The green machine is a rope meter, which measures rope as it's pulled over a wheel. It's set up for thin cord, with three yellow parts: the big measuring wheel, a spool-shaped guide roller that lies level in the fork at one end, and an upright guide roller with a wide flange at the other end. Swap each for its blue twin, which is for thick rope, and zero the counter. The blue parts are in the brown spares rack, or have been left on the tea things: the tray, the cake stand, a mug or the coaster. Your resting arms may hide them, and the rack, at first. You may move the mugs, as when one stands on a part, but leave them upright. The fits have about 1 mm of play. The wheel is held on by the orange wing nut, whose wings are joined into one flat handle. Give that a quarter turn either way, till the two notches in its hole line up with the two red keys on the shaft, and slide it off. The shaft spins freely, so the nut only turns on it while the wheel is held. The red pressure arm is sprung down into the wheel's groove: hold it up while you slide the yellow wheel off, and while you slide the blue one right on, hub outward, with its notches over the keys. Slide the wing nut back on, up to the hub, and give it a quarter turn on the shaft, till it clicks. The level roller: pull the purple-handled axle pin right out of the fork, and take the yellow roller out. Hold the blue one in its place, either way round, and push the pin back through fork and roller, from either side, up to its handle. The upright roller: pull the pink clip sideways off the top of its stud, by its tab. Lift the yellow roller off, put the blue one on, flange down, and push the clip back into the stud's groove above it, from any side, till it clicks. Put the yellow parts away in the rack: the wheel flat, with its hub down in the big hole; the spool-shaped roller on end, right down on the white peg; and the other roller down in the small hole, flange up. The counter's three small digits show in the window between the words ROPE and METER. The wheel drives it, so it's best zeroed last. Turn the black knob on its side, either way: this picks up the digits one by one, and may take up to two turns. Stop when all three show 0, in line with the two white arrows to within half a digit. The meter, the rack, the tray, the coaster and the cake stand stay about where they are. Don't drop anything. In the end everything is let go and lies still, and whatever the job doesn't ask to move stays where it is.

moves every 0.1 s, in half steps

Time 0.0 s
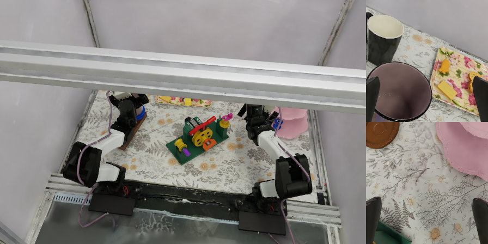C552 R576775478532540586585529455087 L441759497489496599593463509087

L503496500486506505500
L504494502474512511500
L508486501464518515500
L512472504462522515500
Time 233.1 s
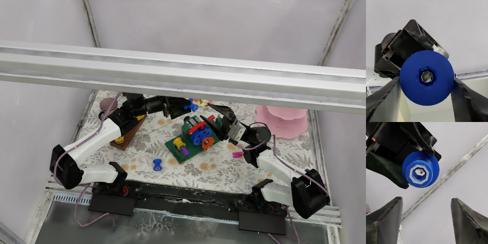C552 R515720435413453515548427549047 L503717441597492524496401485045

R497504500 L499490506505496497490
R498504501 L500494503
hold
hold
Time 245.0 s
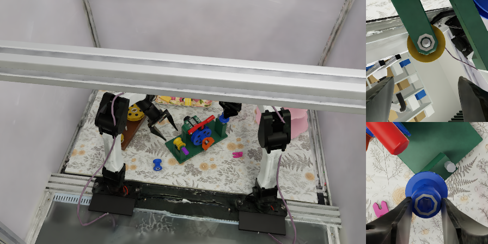C552 R541776477440580510517500599028 L484785456563569464576457550060

hold
hold
hold
hold
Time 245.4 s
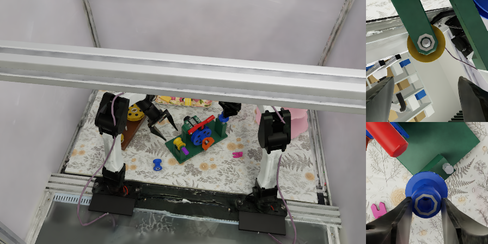C552 R540776478440579511516499599028 L484785456563569464576457550060

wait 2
R502512503
R501522509502502499490
R501532509
R500536507
R500534507
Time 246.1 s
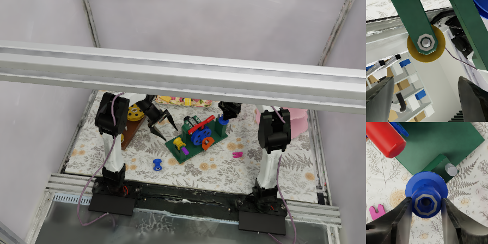C552 R540781478441580510516500599028 L484785456563569464576457550060

R500530507
R501522504502502499490
R501516502
R501508502
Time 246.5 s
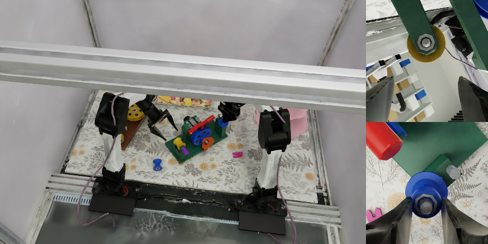C552 R540784478441580511517499599028 L484785456563569464576457550060

R500508500
R501508502499500498517
R501508502497500500517
R501508502497500500516
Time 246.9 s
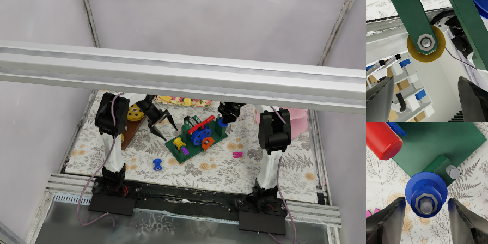C552 R540784478441580512517498599043 L484785456563569464576457550060

R501508502
R501508502
R500506500
R501506502
R511484492496498498500
R521462481493494497500
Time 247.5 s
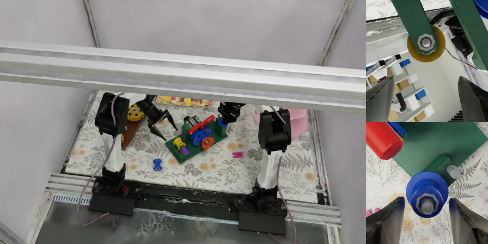C552 R541784477441580510517500599043 L484785456563569464576457550060

R546458475495492496500
R565460474502490496500
R581492458499486496500
R577510443500482497500
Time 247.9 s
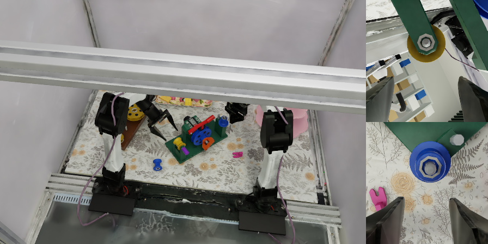C552 R549782475442581508515501599043 L484785456563569464576457550060

R562516435502478499500
R551526427501476502494
R545530432502474503494
R540532435503476505495
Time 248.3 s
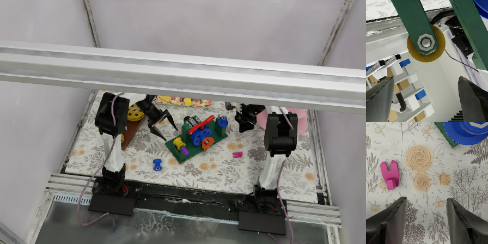C552 R559788465443582502506503600038 L484785456563569464576457550060

R534536434505478507494
R527538434506478508495
R523538439507480510500
R516536457510482510500
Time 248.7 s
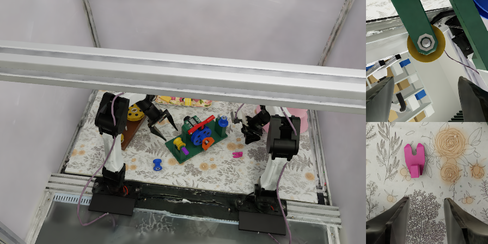C552 R564795456443582496499505600034 L484785456563569464576457550060

R510532473511484509500
R505528482511486509500
R502520489511490509500
R500512490511492509500
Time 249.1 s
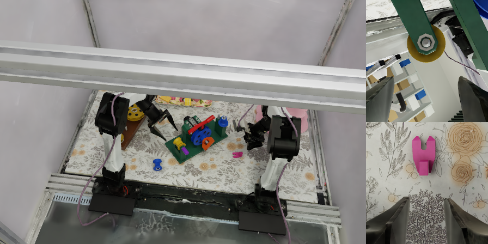C552 R566802452442581494493502600034 L484785456563569464576457550060

R497510492509496509500
R494508495506496508500
R492506496503498508500
R492508496503500508500
